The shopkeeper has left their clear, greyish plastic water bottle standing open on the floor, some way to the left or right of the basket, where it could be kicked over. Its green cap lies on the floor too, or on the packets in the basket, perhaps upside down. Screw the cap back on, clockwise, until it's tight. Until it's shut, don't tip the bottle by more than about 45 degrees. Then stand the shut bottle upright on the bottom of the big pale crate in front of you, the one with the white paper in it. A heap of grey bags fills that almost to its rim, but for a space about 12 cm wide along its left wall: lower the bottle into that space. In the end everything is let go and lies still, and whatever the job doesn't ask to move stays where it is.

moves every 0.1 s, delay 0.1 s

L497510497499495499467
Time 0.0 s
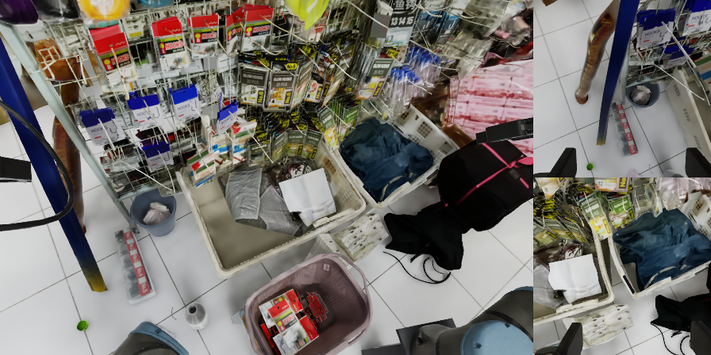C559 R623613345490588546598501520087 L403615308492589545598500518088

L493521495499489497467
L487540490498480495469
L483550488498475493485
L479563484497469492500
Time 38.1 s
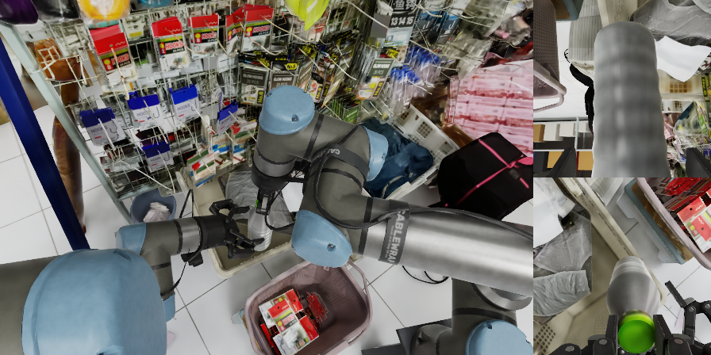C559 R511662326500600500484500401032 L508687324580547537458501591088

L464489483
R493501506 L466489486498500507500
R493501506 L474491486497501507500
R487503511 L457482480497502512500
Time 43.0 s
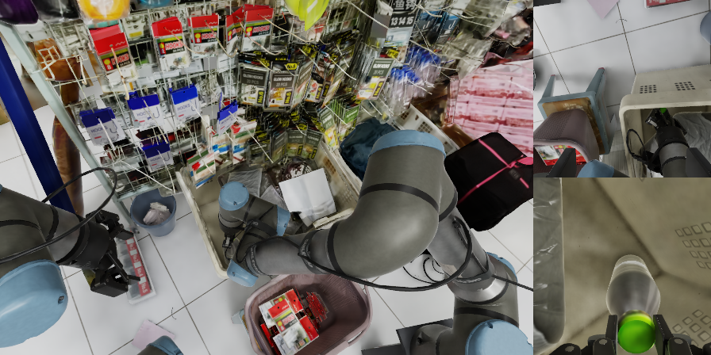C559 R491757341499600500484500401032 L447661292532594512466500594088

R501498499
hold
R500499500500500501526
R500499500500500501526
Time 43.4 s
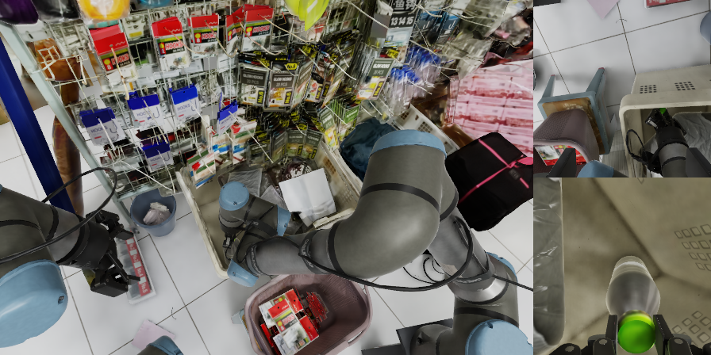C559 R492757341500600500484500401032 L447661292532594512466500594088

R500499500500500500526
R501500500500500499518
R500489500500500500506
R500478500
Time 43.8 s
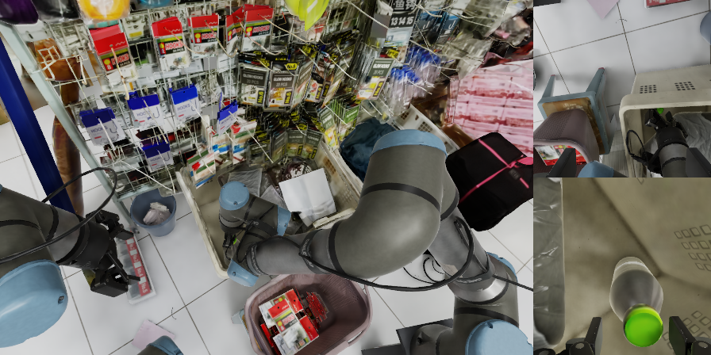C559 R492757341500600500484500401058 L447661292532594512466500594088

R500459499
R501449499
R501436495
R502431492
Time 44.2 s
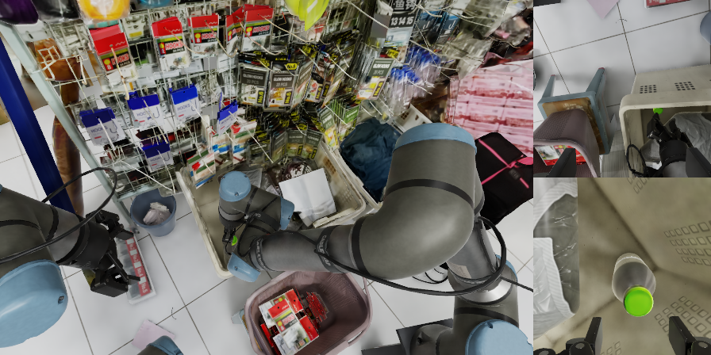C559 R491742341499600500484500401058 L447661292532594512466500594088

R503429486
R503429483
R504438481
R503446481
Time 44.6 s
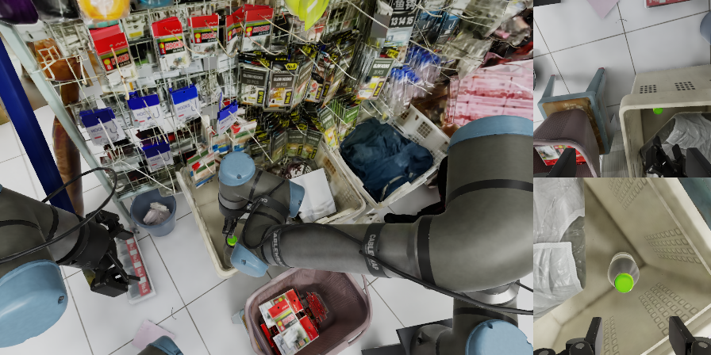C559 R492717336499600500484500401058 L447661292532594512466500594088

R503460484
R502467487
R501478492
R500485494
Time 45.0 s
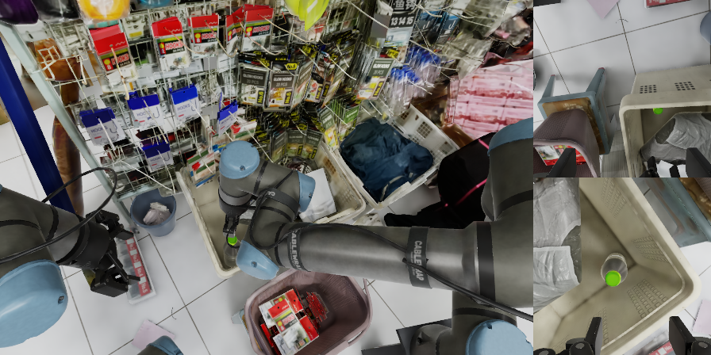C559 R494702331499600500484499401058 L447661292532594512466500594088

R500493497
R500497499
hold
hold
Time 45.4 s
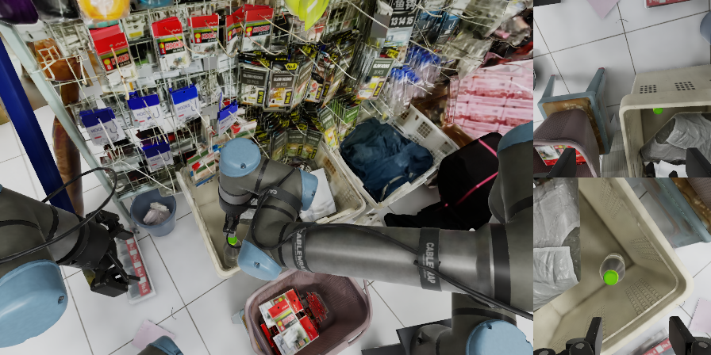C559 R494699330499600500484499401058 L447661292532594512466500594088

hold
hold
hold
hold
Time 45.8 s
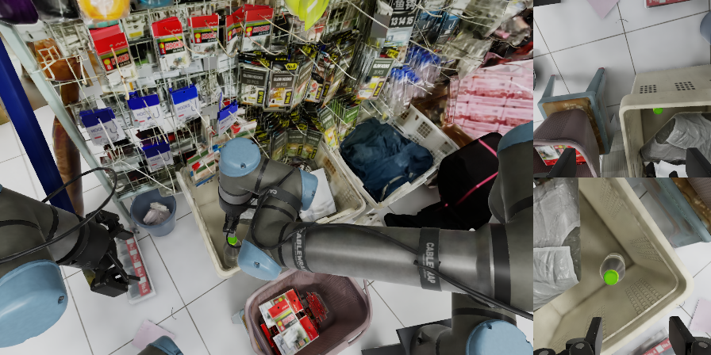C559 R494699330499600500484500401058 L447661292532594512466500594088

hold
hold
hold
hold
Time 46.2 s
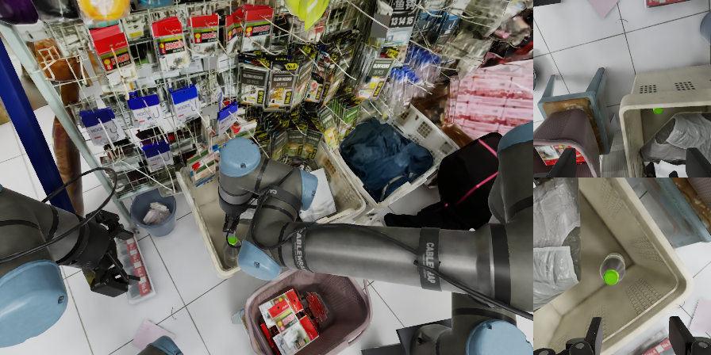C559 R494699330499600500484500401058 L447661292532594512466500594088

hold
hold
hold
hold
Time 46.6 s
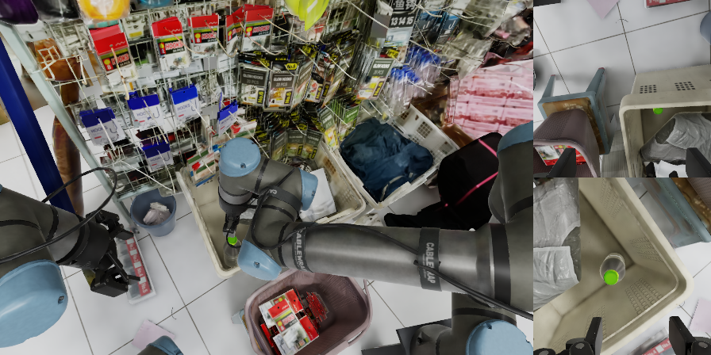C559 R494699330499600500484500401058 L447661292532594512466500594088

done
